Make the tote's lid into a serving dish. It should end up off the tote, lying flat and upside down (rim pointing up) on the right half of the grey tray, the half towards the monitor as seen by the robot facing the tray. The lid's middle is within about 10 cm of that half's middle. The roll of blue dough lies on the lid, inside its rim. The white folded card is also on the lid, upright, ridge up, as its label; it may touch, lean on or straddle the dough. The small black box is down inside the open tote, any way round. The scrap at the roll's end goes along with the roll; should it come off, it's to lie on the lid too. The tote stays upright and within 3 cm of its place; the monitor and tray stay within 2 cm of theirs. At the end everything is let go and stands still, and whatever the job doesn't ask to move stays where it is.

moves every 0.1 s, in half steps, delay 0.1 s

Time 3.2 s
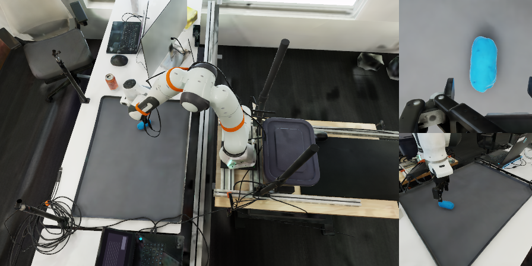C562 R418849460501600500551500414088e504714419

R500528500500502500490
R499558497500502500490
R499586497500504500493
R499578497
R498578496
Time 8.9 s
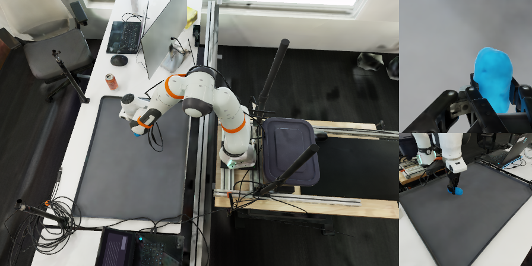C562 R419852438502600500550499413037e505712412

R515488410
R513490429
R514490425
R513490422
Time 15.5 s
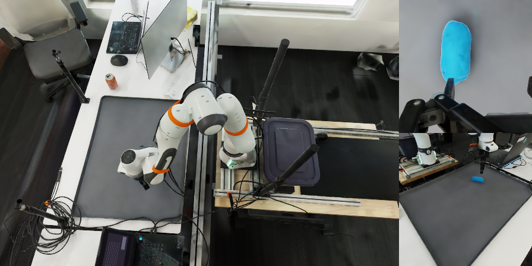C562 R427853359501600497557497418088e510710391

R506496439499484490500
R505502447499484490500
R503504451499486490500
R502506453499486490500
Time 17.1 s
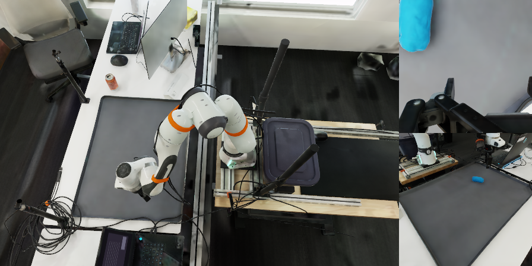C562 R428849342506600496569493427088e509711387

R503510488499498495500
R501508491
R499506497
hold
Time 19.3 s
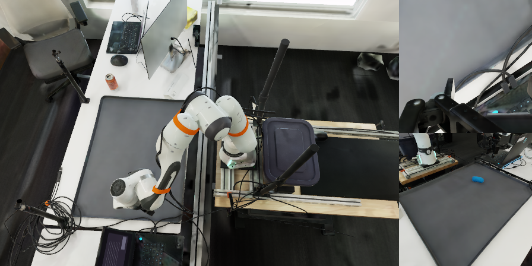C562 R439834317515599496582485445088e513710383

R628312359501440494500e553474492
R646298372505436496500e558474492
R664288389508434498500e561476491
R677282413511432502500e564476493
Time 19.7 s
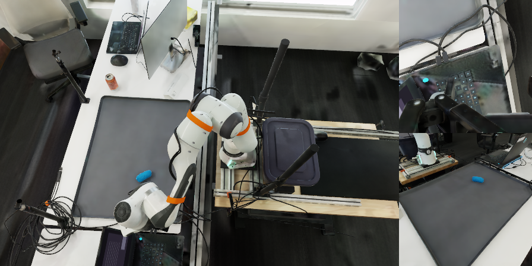C562 R465801291522597502595479476088e523705381

R688280438512432503500e565478496
R693282466513432505500e566480499
R693288494514434508500e564482500
R690298520515436511500e565484503
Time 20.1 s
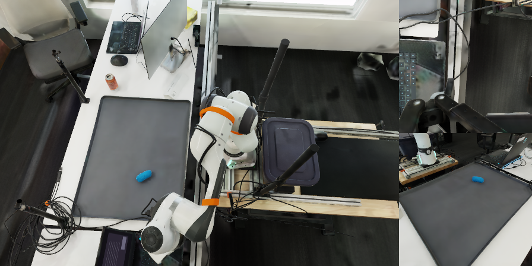C562 R495772282522597514597477506088e533702381

R683308544516438512500e562486504
R673322564515442513500e559488506
R659336576515446513500e556490507
R641354584514452515500e551492509
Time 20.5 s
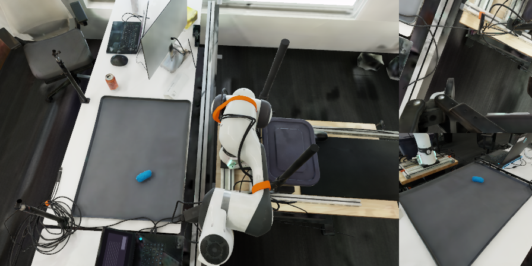C562 R528743289513595528591477536088e544699382

R620370588513456514500e544496507
R600390586512462516500e537496508
R579408578510468515500e529498505
R557428565506474513500e522500501
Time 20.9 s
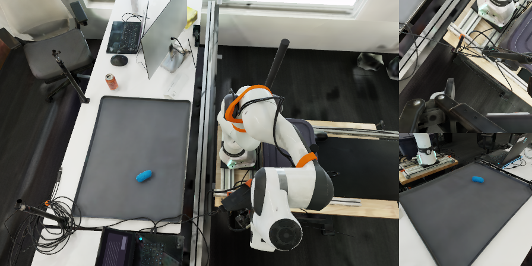C562 R552723304500593537580478555088e553698384

R535446548506482510500e514500499
R512466528502488508500e506502494
R493482508500496507500e498502492
R481494493
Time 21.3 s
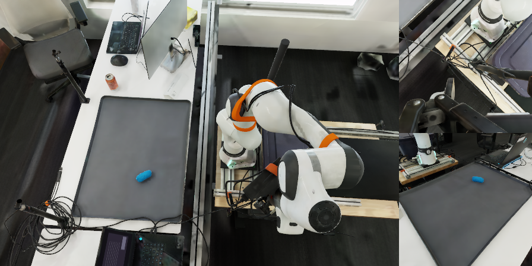C562 R561714314493591540574478563088e557697386

R478498487499502506500
R479500485497502505500
R479500485
R479500485
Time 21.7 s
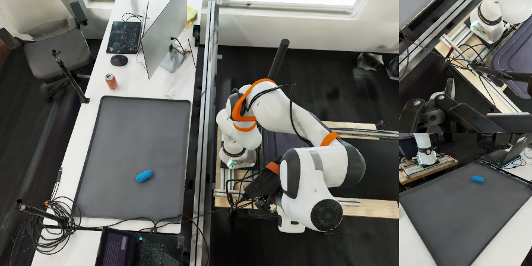C562 R561714314493591540574478563088e557697386

R483500485
R489500487
R494500490
R498500492
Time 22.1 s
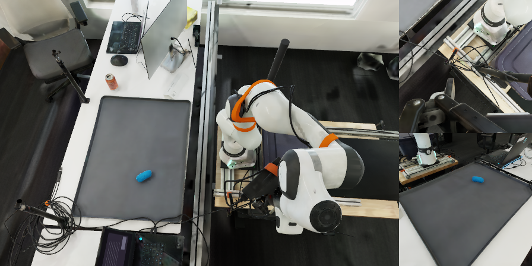C562 R559714313491591540575479563088e556698385

R500500496
hold
hold
hold
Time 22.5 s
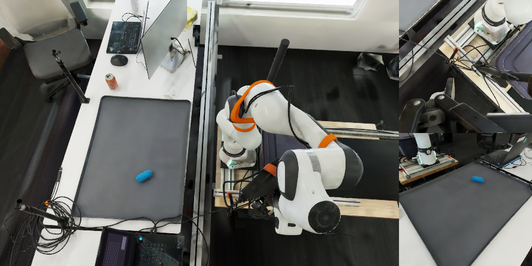C562 R559714313491591540575480563088e556698385

hold
hold
hold
hold
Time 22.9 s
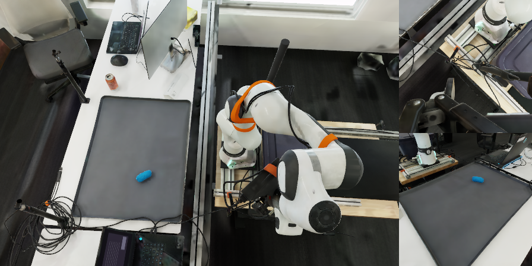C562 R559714312491592539575480563088e556698385

R506502501500498500500e502500501
R525506501500490500500e508500502
R552510498499478497500e517498507
R590518497499462495500e527498513
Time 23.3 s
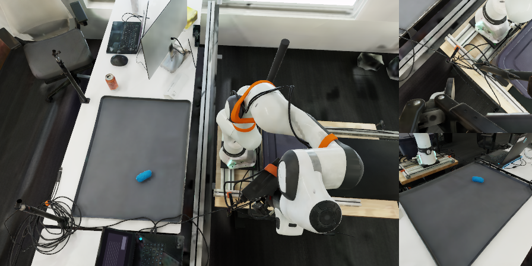C562 R561714312491592538573480565088e557698385

R623528500499444495500e539498520
R654540506500430493500e549498526
R675552518501420491500e561498535
R693566531502412492500e569500545
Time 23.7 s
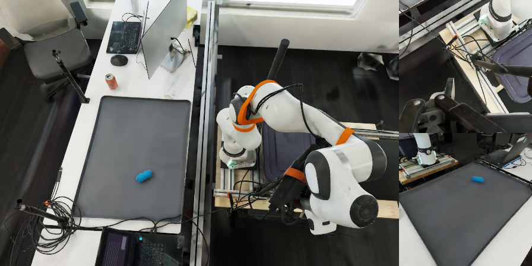C562 R579717311484593533554480582088e560698386

R706582548506404494500e576502549
R716598565509398496500e581506552
R720618584514394496500e584510554
R714636601519392499500e588514556
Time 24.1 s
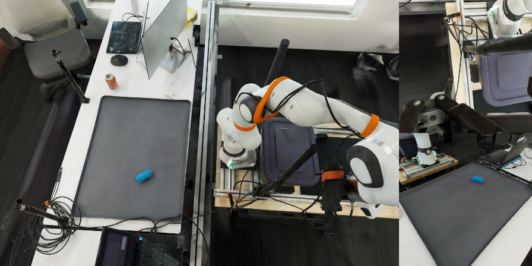C562 R617729320473594522502478597088e571698393

R702652617522392501500e588520556
R689666633526392503500e586524555
R670676645529394505500e581526552
R646680654533398507500e576528549
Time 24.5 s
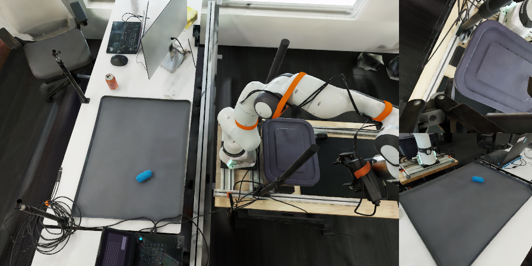C562 R645749338463592514457470585088e580700400

R622680661537404508500e569530545
R596674662539412509500e561530542
R571662657539420509500e552528537
R551646647537428508500e542524531
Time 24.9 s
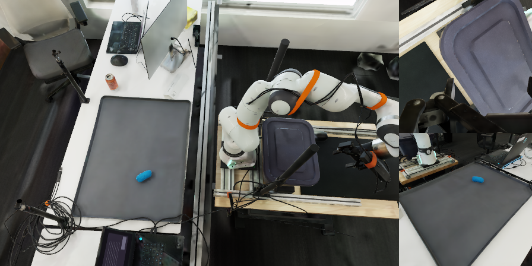C562 R666780367451587506424454546088e592705408

R534626633535438507500e532520525
R519602615532448505500e523516520
R509576588529460503500e514510512
R503546559523474500500e505504507
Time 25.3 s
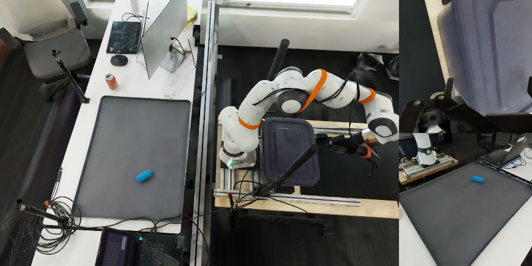C562 R670799385445584502418446516088e597708412

R502520533517486498500e500500500
R501504514514492496500
R502496508511496497500
R502496508511498497500
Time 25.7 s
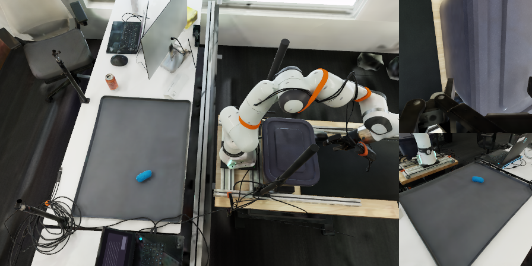C562 R670802388445583502417445510088e598709413

R500494512509498496500
R502494513508498498500
R500494512506498497500
R499494509
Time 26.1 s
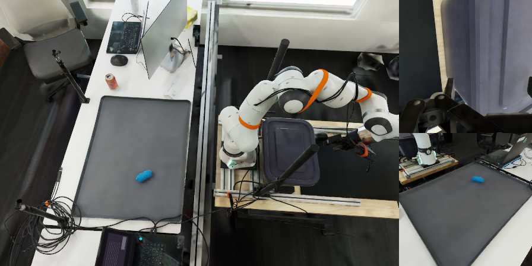C562 R670802389445583503417445508088e598709413

R499494506
R498496503
hold
hold
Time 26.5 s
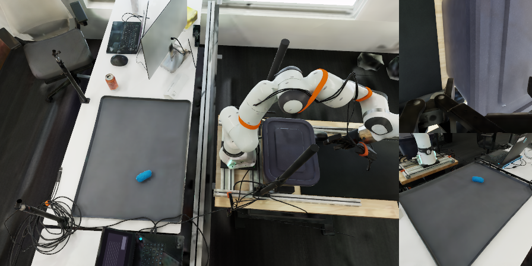C562 R671801390446584504416446507088e597709413

R496504500
R498504499
hold
hold
